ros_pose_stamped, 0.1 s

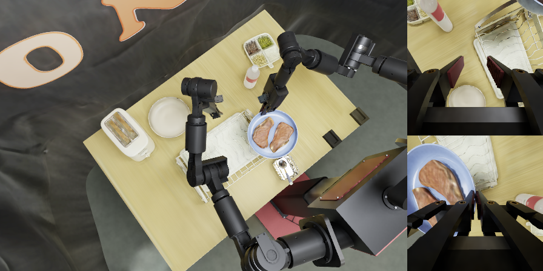R 413 16 227, -10 19 -98, 92 -36 -16, 4. L 547 156 226, -12 -31 -94, -89 46 -4, 49. Camera 270 433 1475, 17 -12 -98, -62 -79 -1
right_pose: {position: {x: 0.4133, y: 0.0164, z: 0.2270}, orientation: {x: -0.824, y: -0.557, z: -0.014, w: 0.107}}
right_gripper: {position: 0.0043}
left_pose: {position: {x: 0.5472, y: 0.1563, z: 0.2256}, orientation: {x: 0.510, y: -0.844, z: 0.102, w: 0.133}}
left_gripper: {position: 0.0493}

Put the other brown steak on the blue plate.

right_pose: {position: {x: 0.3873, y: -0.0074, z: 0.2410}, orientation: {x: -0.738, y: -0.665, z: 0.003, w: 0.117}}
right_gripper: {position: 0.0000}
left_pose: {position: {x: 0.5472, y: 0.1563, z: 0.2255}, orientation: {x: 0.510, y: -0.844, z: 0.102, w: 0.132}}
left_gripper: {position: 0.0516}
